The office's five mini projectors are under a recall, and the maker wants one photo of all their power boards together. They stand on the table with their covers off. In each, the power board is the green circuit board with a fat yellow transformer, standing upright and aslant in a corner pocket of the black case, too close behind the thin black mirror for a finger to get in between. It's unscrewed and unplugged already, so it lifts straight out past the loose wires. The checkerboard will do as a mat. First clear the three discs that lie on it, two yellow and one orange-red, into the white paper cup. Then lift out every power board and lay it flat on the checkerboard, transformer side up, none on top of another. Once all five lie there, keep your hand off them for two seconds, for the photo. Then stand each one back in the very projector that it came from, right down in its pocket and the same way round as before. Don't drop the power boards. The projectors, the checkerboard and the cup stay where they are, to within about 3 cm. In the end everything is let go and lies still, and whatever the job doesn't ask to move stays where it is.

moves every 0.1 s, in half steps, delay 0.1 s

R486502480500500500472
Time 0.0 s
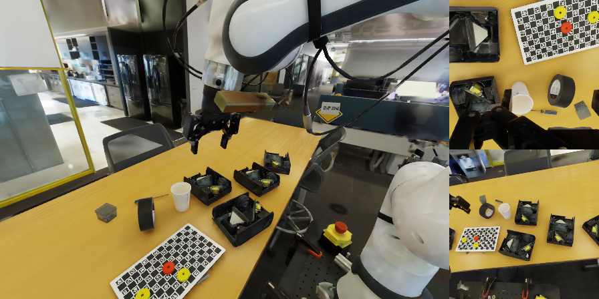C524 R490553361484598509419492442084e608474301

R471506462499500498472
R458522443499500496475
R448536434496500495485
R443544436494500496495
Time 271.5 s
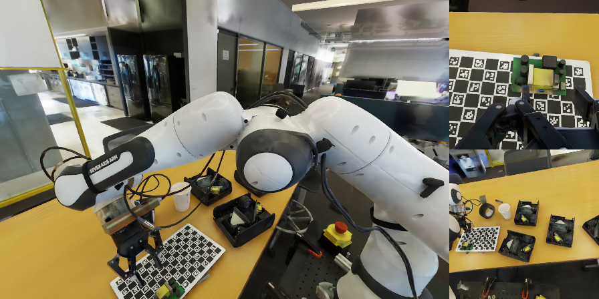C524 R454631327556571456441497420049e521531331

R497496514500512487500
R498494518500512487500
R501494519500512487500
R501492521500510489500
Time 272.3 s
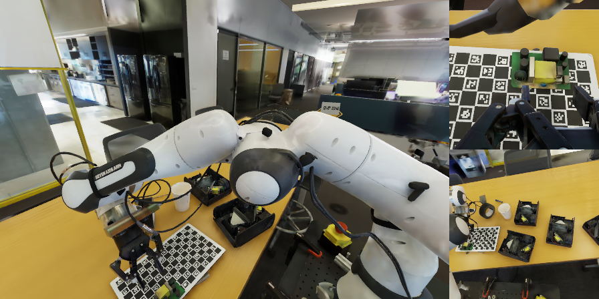C524 R454635327557567452438497422049e519540334

R501478515504508492500
R501480515504506492500
R502488512502504495500
R503496508
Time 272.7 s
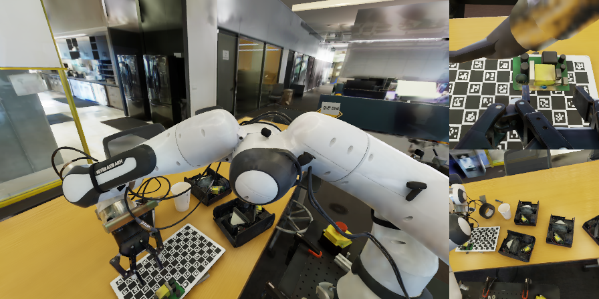C524 R454632328557565451435499424049e519540335

R503504503
R504504501
R502504499
hold
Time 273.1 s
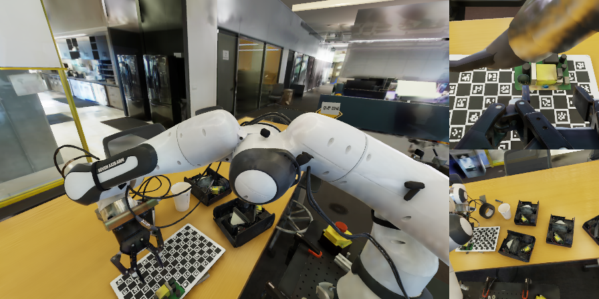C524 R454632329557565450435500424049e519541336

hold
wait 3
R505506496
R505514492
R512522487
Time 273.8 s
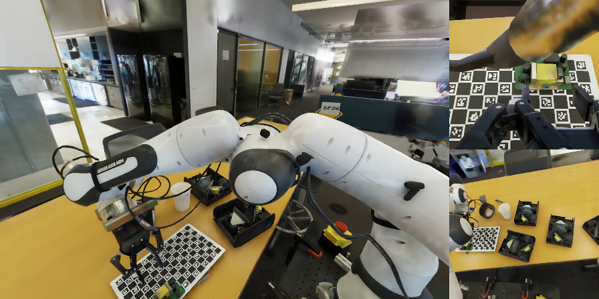C524 R454633329558565451435500424049e519541336

R515530484
R518534485
R516534486
R514526491
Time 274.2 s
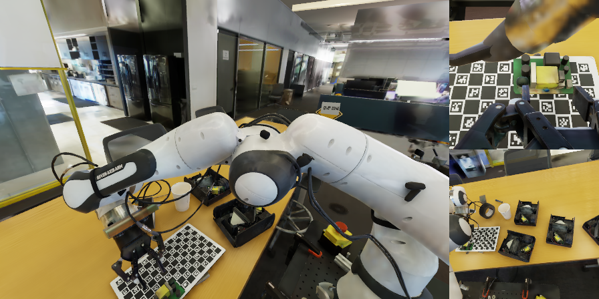C524 R456636327559564451436501423049e519542335

R512520493
R512516493
R511510494
R512508493500500506500
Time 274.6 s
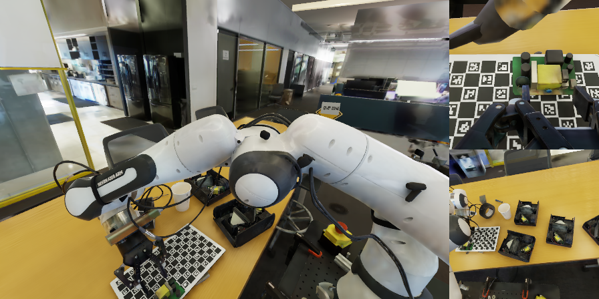C524 R457639325559564451435502424049e519541334

R514508493500500506500
R515506495498498507500
R515504495498498507500
R512500498498498507500
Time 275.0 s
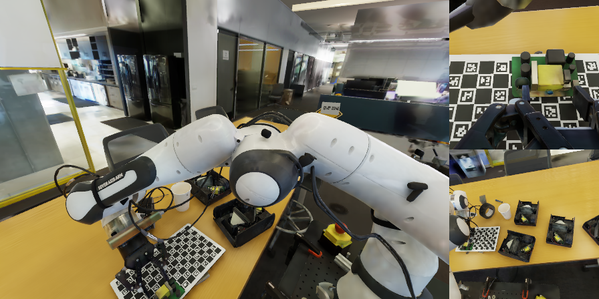C524 R458641324559564451435502424049e519540334

R510498498498500507500
R508498499498500507500
R506498500498500507500
R506498500498500507500
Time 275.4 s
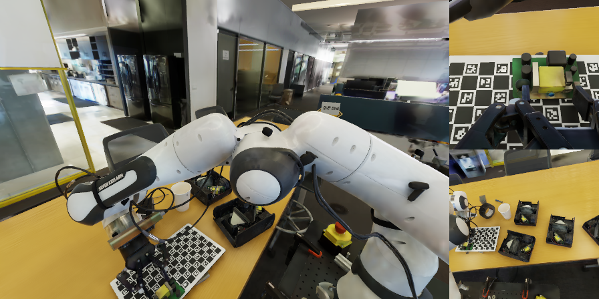C524 R459641324559564451435502424049e519539334

R510498498
R516502496
R519508495
R517512494
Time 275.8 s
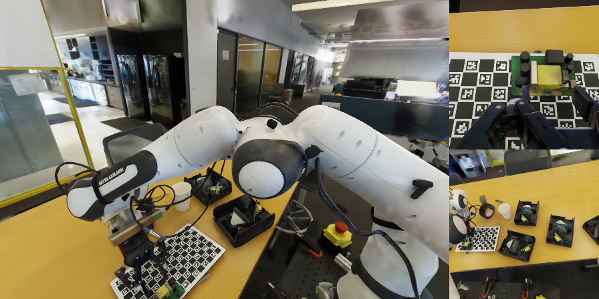C524 R458639325557567452436499424049e520536334

R511512496
R503506497
hold
R494498500
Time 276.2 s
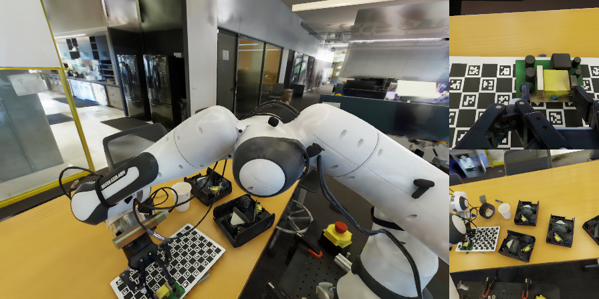C524 R460641324558565451436500424049e520535333

R494498500
R494498500
R494498500
R494500500
R496500501
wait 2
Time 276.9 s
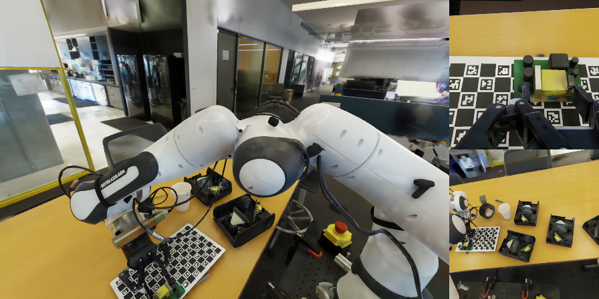C524 R460641324557566451435499424049e520535333

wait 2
R500502500501500497460
R500502500501500497460
R500502500501500497460
R500502500501500497465
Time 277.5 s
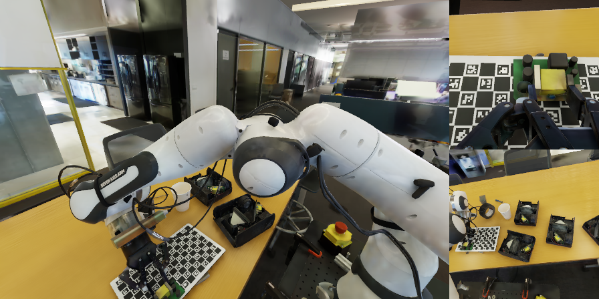C524 R459640324557566451435499424035e520535333

R502502499501500497466
R502502499501500497466
R502502499501500497466
hold
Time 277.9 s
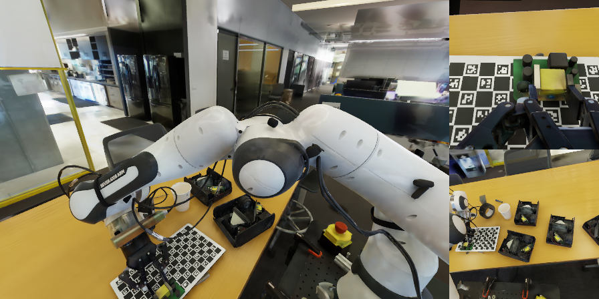C524 R459640324557566451435500424035e520535333

hold
hold
hold
R503494501
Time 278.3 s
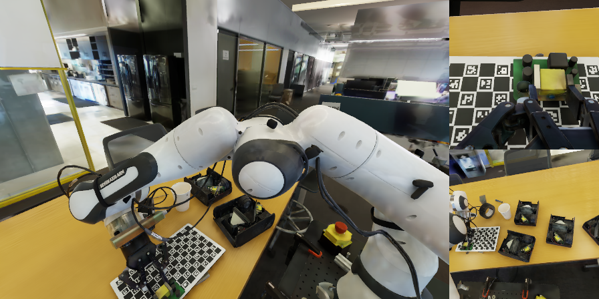C524 R459640324558565451435500424035e520535333

R501484502
R503448509501500502490
R508412516501502504490
R532388548508514510490
R557376575514524516490
R578390585518530519490
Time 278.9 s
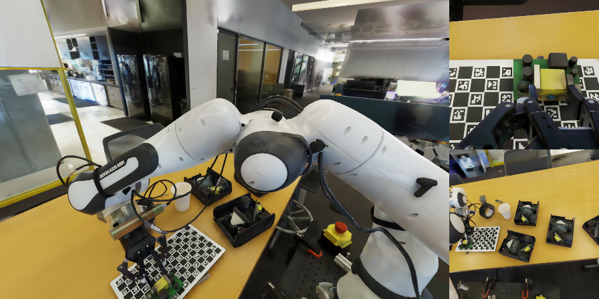C524 R459634328555568452433501425035e522530334

R589412580516532520490
R594432566514532520490
R582456538510524516490
R580464533510522516490
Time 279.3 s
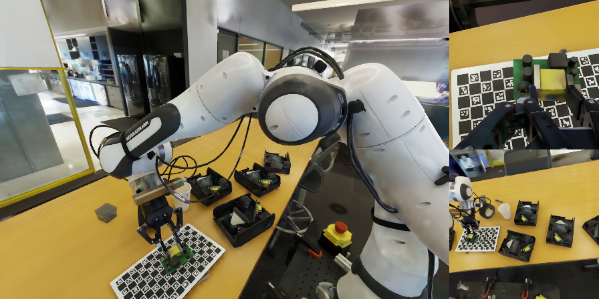C524 R466622343543576452423503436035e532510336

R575468537512522517490
R577468548515524518490
R568468539512522517490
R569466543514522516490
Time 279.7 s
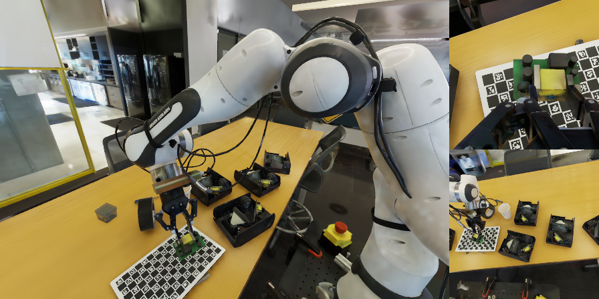C524 R474620352534582453417503445035e540499335

R570466547516524515490
R575468554519524517490
R568472541516520513490
R571472544517518513490
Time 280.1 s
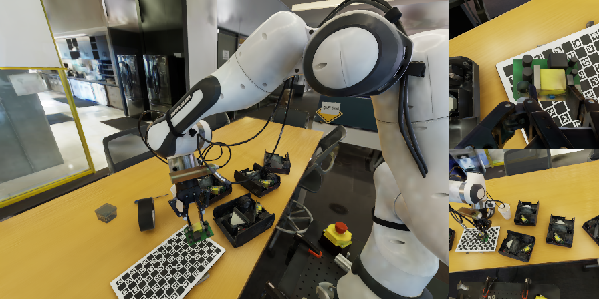C524 R481617361524587456410502456035e548492335

R574474550519520512490
R576474557524522513490
R569476543519518510490
R571476544519518510490
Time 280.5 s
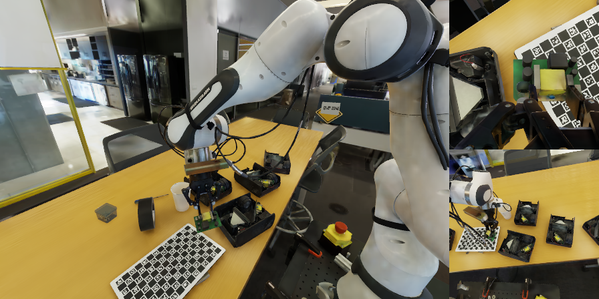C524 R488615371515591462406502466035e556486335

R571476549521518510490
R576478557523520511490
R565480544521516510490
R567480544521516510490
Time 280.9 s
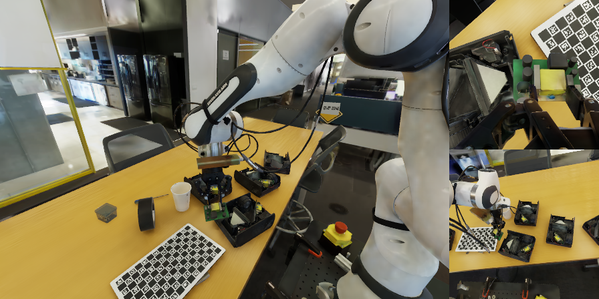C524 R496613381509595469403502477035e563482335

R568480547522518509490
R573480554524520508490
R564482541520516508490
R564482543520516508490
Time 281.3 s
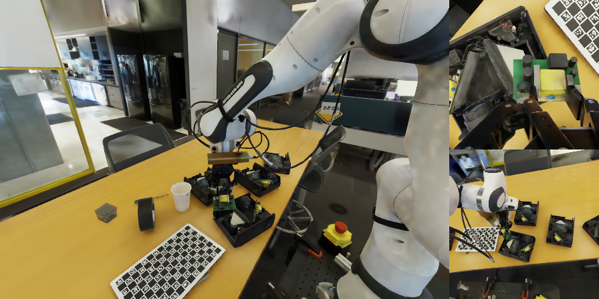C524 R503612391505597478401502488035e570479335

R566482546522516507490
R571482555524518506490
R559484540519514506490
R559484540519516506490
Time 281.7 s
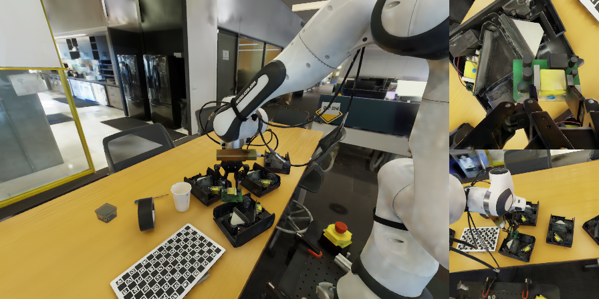C524 R511610401502599487400502499035e575478335

R561486544521516505490
R566486553525518504490
R557486539520514503490
R557486539520514503490
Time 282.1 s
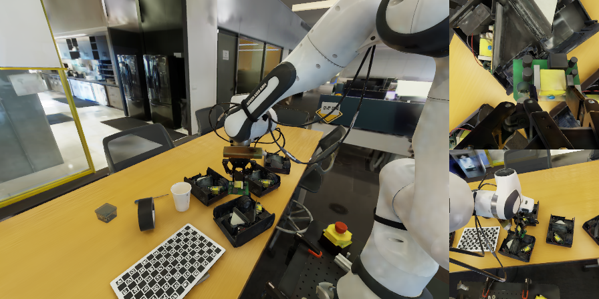C524 R519609411502600497401503510035e578477336

R556486543520516503490
R562488552524518502490
R552488538520514503490
R553490540520514501490
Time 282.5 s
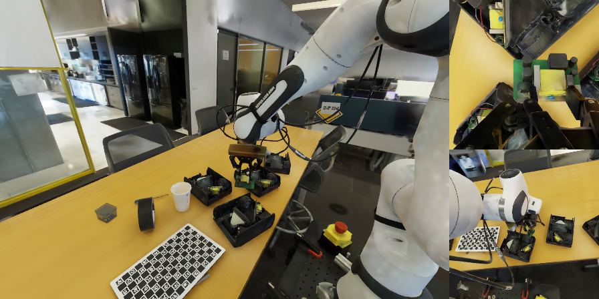C524 R527608421504600506402503522035e580477336

R552490543520514501490
R557490552522516501490
R547492540520512501490
R548496544519514499490
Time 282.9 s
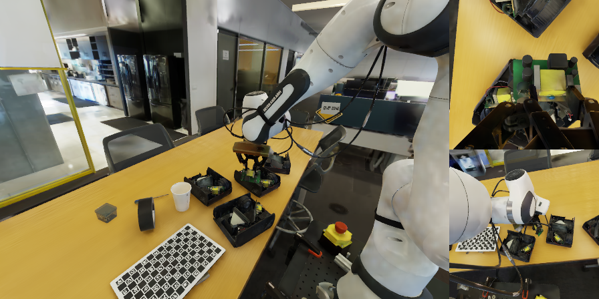C524 R535607430508599515405502532035e581477337

R549500548520514497490
R555502559522516496490
R543502548518512498490
R543502554518512496490
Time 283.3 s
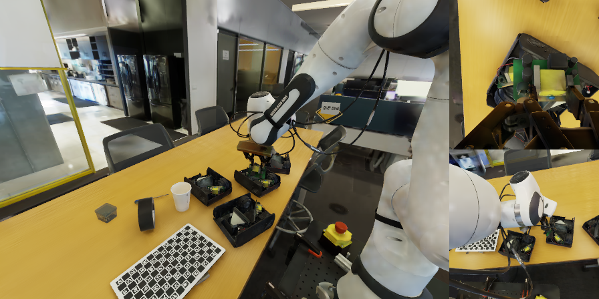C524 R543606439513597523410502543035e582477339

R543500561519514495490
R547500570521516492490
R538502558517512494490
R539504560517512494490
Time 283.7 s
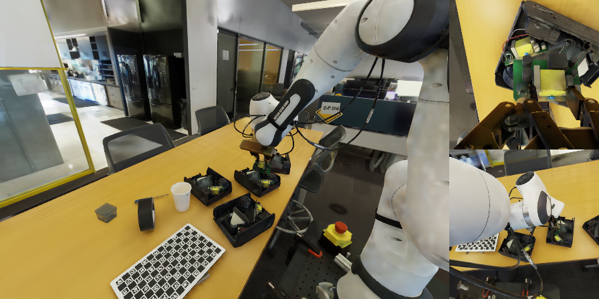C524 R551606448519594529415501553035e579478342

R542504563518514491490
R549504571520516491490
R538506558516510492490
R539508560516510490490
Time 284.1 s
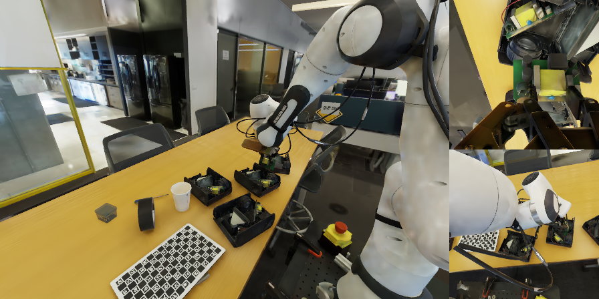C524 R559606458528590534422501562035e575481345

R541508566516512490490
R548508574517516488490
R539510560513512489490
R543512561512512487490
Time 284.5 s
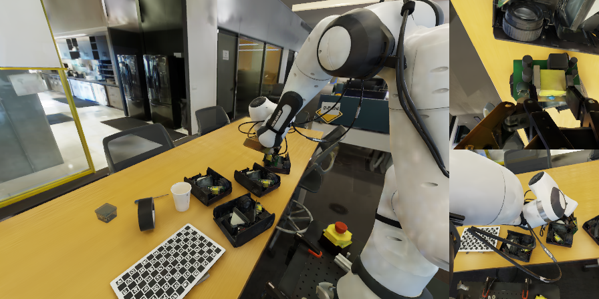C524 R566605467536585538428499570035e569485349

R547514564512514485490
R556512571513516483490
R549512559510514486490
R552516560509514484490
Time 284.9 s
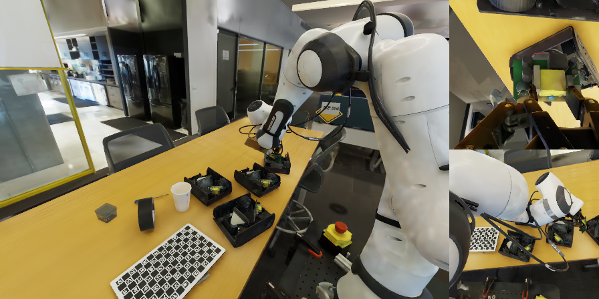C524 R573606477545580540435498576035e562491355

R552518560507516485490
R552520560507516485490e478554551
R548520555506516487490
R533520537501510491490
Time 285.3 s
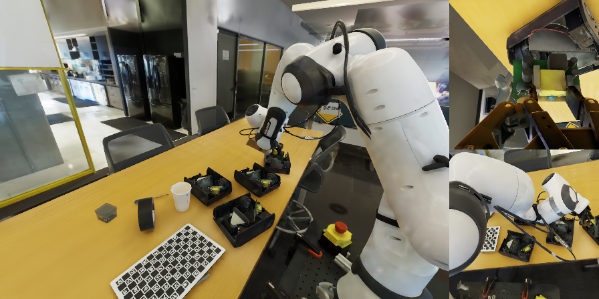C524 R580607487555573541442498582035e557498360

R524528525498506494490
R516534513
R512538509
R511538507
